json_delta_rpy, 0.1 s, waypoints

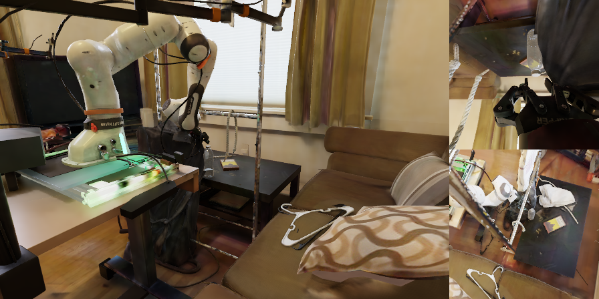R 618 26 242, 72 -11 -68, 13 99 -3, 50. Camera -520 -850 596, 81 52 -27, 54 -84 0

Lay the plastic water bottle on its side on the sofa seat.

{"arm": {"position": {"x": 0.0, "y": 4.4, "z": -9.8}, "rotation": {"roll": 1.2, "pitch": 0.6, "yaw": -0.3}}}
